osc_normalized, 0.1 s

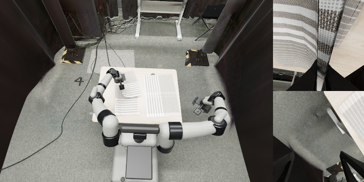R 298 -489 172, 0 -1 -100, 63 77 -1, 89. L 570 181 88, 22 6 -97, -29 96 -1, 12. Camera -177 27 1299, 47 0 -88, 3 -100 2

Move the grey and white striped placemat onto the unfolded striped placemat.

[0.000, 0.000, 0.000, 0.000, 0.000, 0.000, -1.00, 0.007, -0.004, 0.018, 0.001, -0.004, -0.003, 1.00]
